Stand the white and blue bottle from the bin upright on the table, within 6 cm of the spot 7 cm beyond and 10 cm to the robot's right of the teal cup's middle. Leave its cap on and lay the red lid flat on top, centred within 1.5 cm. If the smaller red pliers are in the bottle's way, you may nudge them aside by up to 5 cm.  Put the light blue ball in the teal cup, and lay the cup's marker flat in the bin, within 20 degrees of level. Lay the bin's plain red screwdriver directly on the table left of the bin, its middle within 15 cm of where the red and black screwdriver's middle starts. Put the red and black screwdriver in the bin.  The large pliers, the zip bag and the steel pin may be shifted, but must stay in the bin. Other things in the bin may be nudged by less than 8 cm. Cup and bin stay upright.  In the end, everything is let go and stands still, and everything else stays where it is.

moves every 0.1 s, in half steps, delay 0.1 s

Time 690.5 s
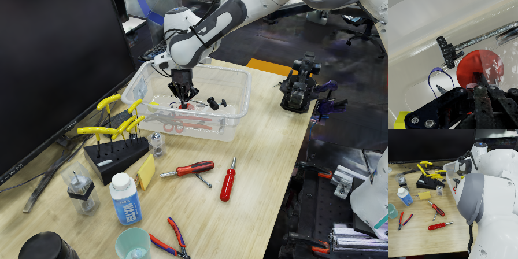C542 R492672473503600495580495440003e575546418

R515504499507502504509
R516506500506502501500
R517504498506502501511
R517504498506502501506
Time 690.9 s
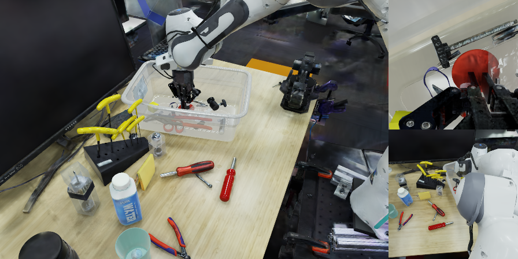C542 R493672472503600496580495440014e576545417

R517504496507502504510
R517506496507502504506
R515506497505502503511
R513506499506502501506
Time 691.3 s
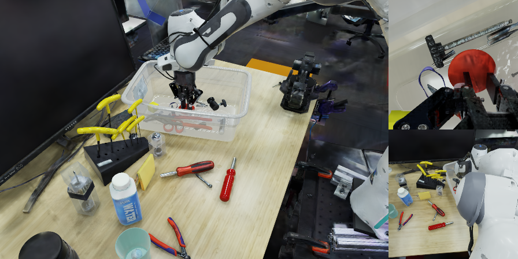C542 R494672471502600496580496441027e576543417

R510506502506502501510
R507506504506502501506
R507506504506502501506
R505506505506502501500
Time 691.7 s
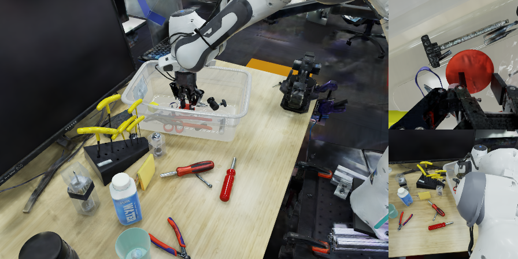C542 R495672470502600497580496441037e577543417

R505504505
R505504505
R505504503
R505504503
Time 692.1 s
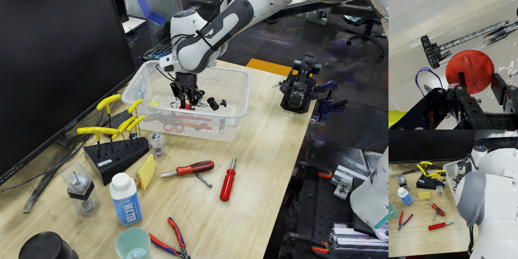C542 R495672471501600498580498440037e577542416

R503504503
hold
hold
hold
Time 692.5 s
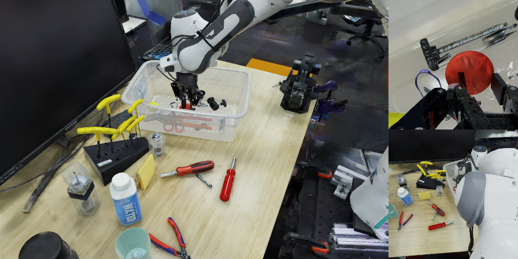C542 R495672471501600499580498440037e577542416

hold
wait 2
R500482500
R500464500
R500452502500510498500
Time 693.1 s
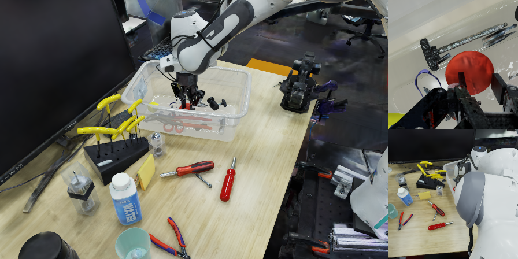C542 R495672471501600499580499440037e577541416

R496444501500520498500
R492440500503538497537
R488440499503554495537
R484444498503560495533
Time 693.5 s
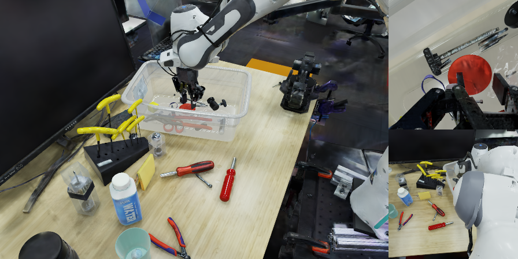C542 R496667474503600502569499428051e577539414

R478446497503562497524
R478454499502552499514
R478460497500544498500
R482468496498528500500
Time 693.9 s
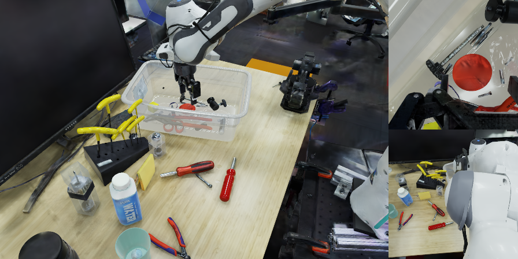C542 R495662474506600505547502412074e575538411

R483476494496516501500
R485480492494508501500
R486482490494504501500
R484482490494502501500
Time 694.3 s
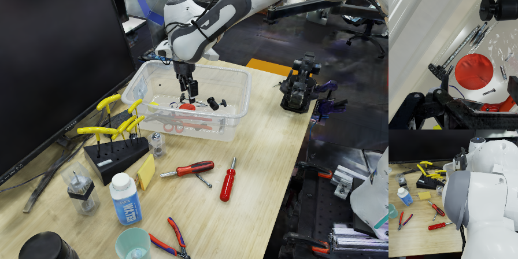C542 R495662475507600505541502409074e575538410

R484482490494502501500
R483484492
R489488495
R495496497
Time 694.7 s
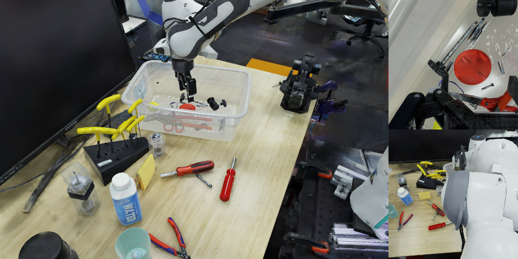C542 R493659474507600503540500408074e574538410

hold
hold
hold
hold
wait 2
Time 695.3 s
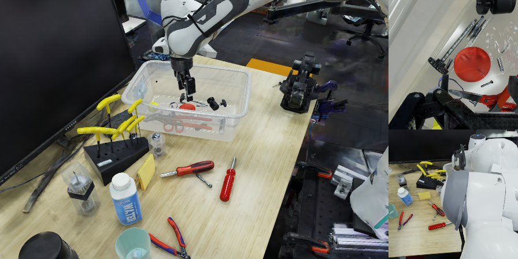C542 R493659474507600503540500408074e574538409

hold
hold
R500504500500508502500
R500504500500516502500
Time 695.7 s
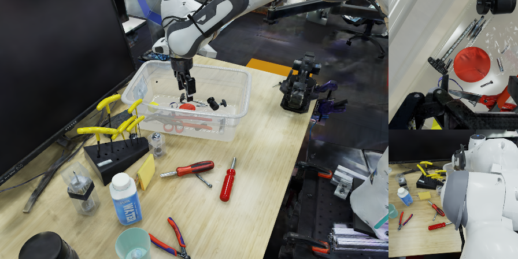C542 R493659474507600502540499408074e574538410

R500506498500534500500
R502506499502550500500
R502508499502568499500
R504510501503580497500
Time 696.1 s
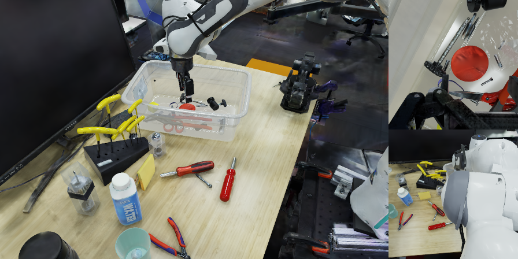C542 R493660473506600499523498403074e574538410

R504510501503588495500
R502510500503592495500
R500510500503594495495
R500510502504596493495
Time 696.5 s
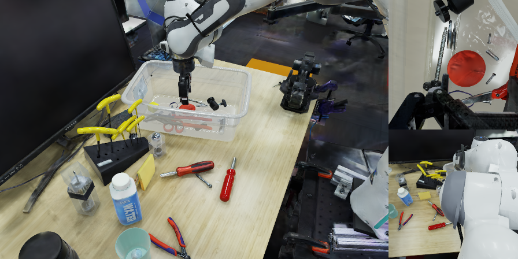C542 R494662472506600496479497402073e573539409

R501510502502596492500
R501510504502596492500
R499510504504596493500
R499510506504596493500
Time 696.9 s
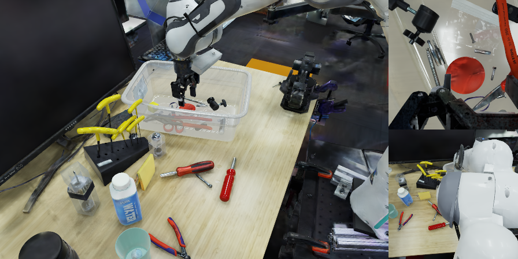C542 R495664471505599491437496422069e571539408

R499508504504594493500
R499508504503590495500
R501508506503578495500
R501508506505568495500
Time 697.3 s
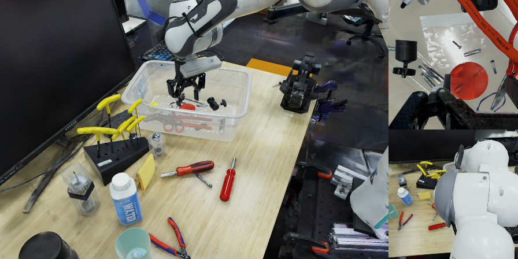C542 R495665470503599488410497456069e570540407

R503506507505554495500
R501506506507544496500
R501504506507530497500
R501504506507520497500
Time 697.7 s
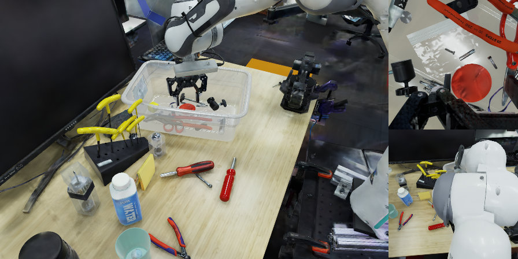C542 R495665470502599487403498476069e569540406

R503504507507512497500
R502502509507510497500
R503502507507508497500
R503502507507508497500
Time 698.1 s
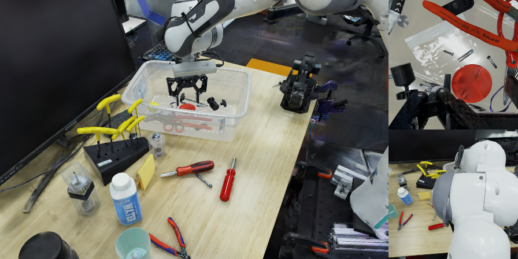C542 R495665470502599487402499479069e569540406

R501502504506506499500
hold
hold
hold
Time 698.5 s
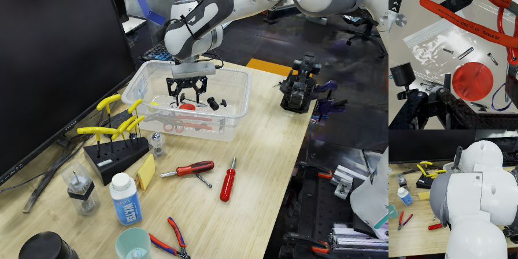C542 R495666470502599490402500481069e568540405

R504496501
R502496500
R502496499
R500496498
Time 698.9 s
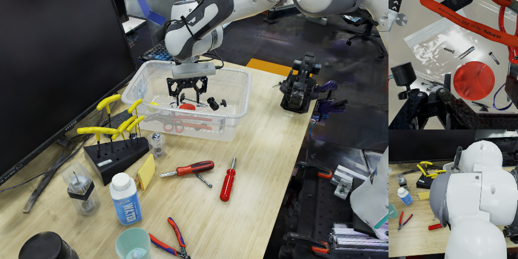C542 R495666471502599490402500481069e568540405

R500496498
R500496498
R500512500
R499530504
R499542506
R496550509
R493550513
R492548517
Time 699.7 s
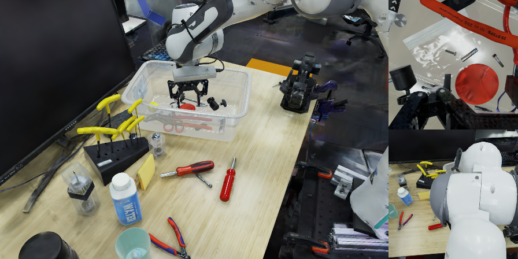C542 R496670471502599490402500482069e567542406

R490536516
R488524516
R486516515
R486512515
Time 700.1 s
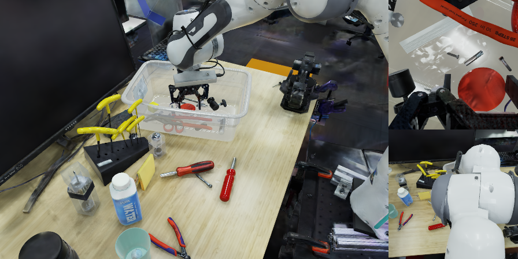C542 R497673471502599490402501482069e566543406

R486512515
R486514515
R489514512498496501460
R490512506498496500460
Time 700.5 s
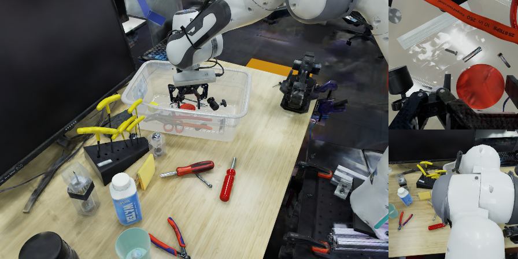C542 R495674472502600491402500482066e566544407

R494508501498498500460
R503514497499498498460
R506520491497498497460
R505524487497498497464
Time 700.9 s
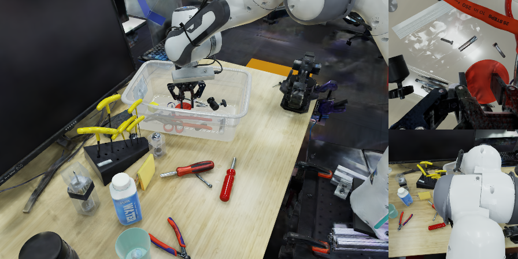C542 R494672475501600491402499481024e566545408

R504524484499500498476
R508524485499500496486
R509524488
R509522488
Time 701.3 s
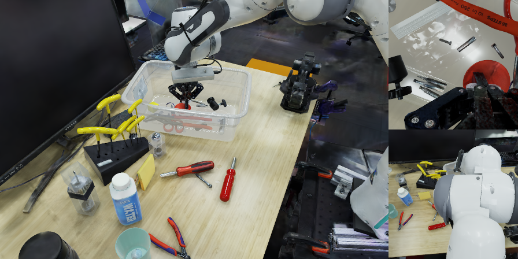C542 R494672474500600491402499481000e566545408

R509522488
R509522488
R509522488
R509522488
R509522488
R513514489
R517506490
R530506485
R544506478
R553506474
R563506468
R570506465
R572506466
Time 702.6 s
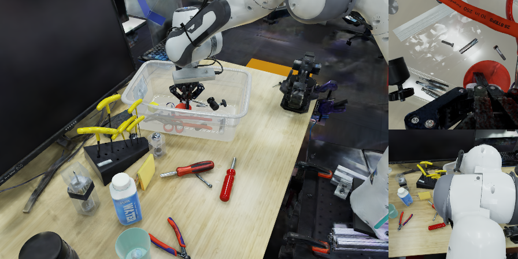C542 R495672473500600491402498481000e567544407

R565506470
R557506474
R551504477
R546504480
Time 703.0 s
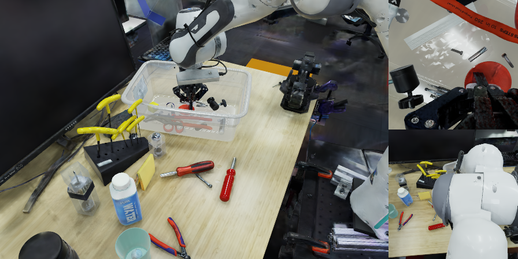C542 R498672472500600491402499481000e568542406

R543504481
R543504481
R543504481
R543504481
R541504481
R541504481
R541504483
R541504483
R541504483
R541504483
R541504483
R500500500500500500500
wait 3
R500492500500506500500
R499484498502510499500
R499484498503530497500
R499484498505548495500
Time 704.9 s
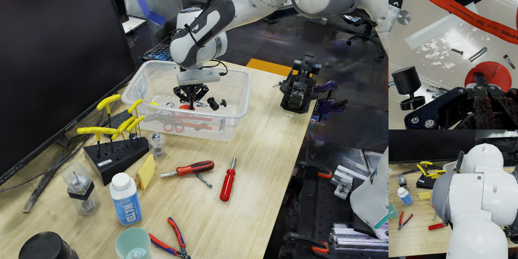C542 R498672471501600491401499484000e568541406

R499484498510566494500
R499484498512574493500
R499484498512572493500
R500486498514568495500
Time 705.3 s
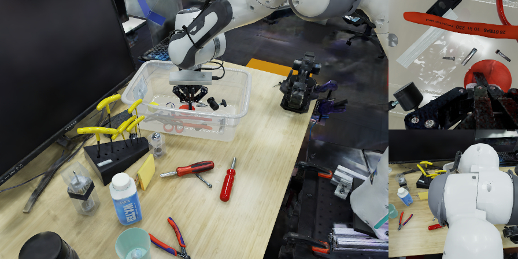C542 R497672471502600493401503515000e566542404

R502486500512558494500
R506486501511550496500
R506486501509542498500
R507486504509536498500
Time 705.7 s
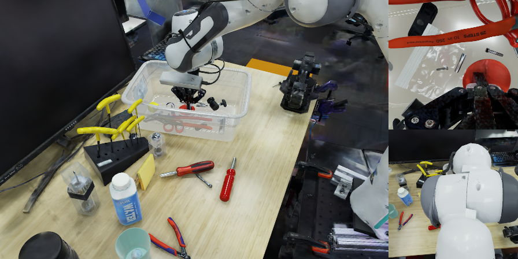C542 R497672471503600495408505538000e564542401

R508494502508526500500
R506502501506518499500
R508502502506512499500
R508502502506510501500
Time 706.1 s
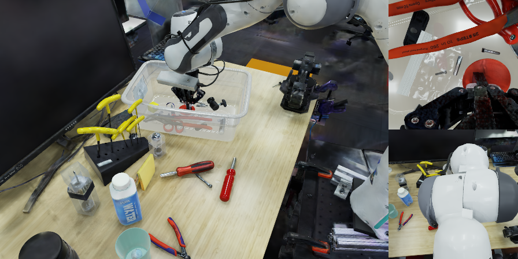C542 R496672470504600496411505545000e563542400

R510502500506510501500
R513502499506510501500
R517502496506508501500
R520502494506508501500
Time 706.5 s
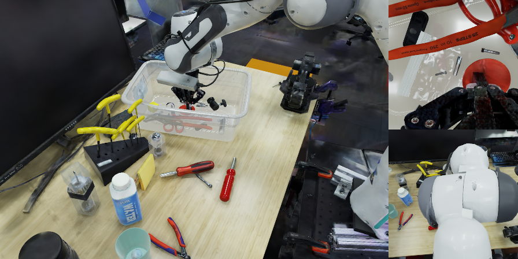C542 R496672470503600496411505545000e563542400

R524502493508508502514
R527502492506508501506
R529502488506508501509
R527502490506508501500
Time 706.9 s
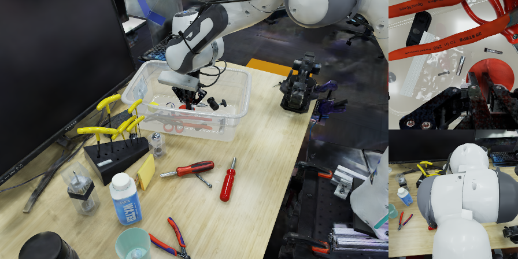C542 R497672470502600497411504546008e564541399

R532502487506506501510
R530502486506506501506
R529502488504506501510
R525502489504506501507
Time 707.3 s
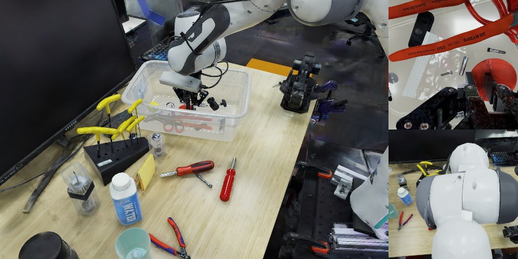C542 R498672470502600498411503546020e564540399

R525502491504506501510
R520504492504506501507
R518504494504506501500
R515502495504504501500
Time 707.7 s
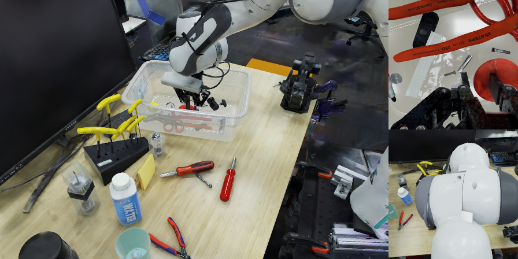C542 R499672469502600498412503547031e565539399

R515488495504504501500
R515472495504504501500
R501464502504504501540
R489454510503504503540
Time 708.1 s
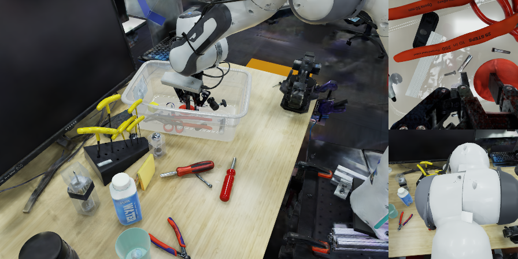C542 R499672469502600498412503547035e565539399

R477452517505504503536
R465452525505506503526
R473458520503506503516
R482466514504506501507
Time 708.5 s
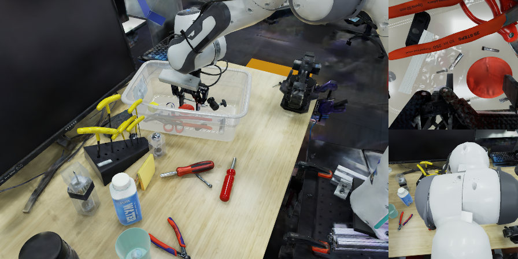C542 R496670471500600499411501546071e564539399

R492470508502506500500
R497472505502506499500
R499470506502506500500
R499468504502506500500
